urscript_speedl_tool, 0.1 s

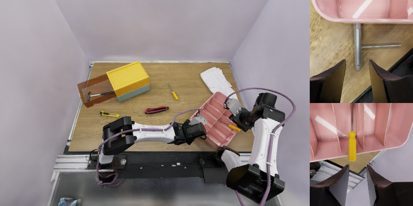R 445 696 278, 2 93 37, 67 -29 68, 30. L 186 792 249, 45 78 44, 70 0 -71, 40. Camera 854, 0 87 50, 100 0 0

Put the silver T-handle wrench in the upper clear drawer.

speedl(in_tool([0.000, 0.000, 0.000, 0.00, 0.00, 0.00]), a=5) # right
rq_move(162) # right
speedl(in_tool([-0.064, -0.008, 0.059, 0.01, -0.04, 0.00]), a=5) # left
rq_move(137) # left
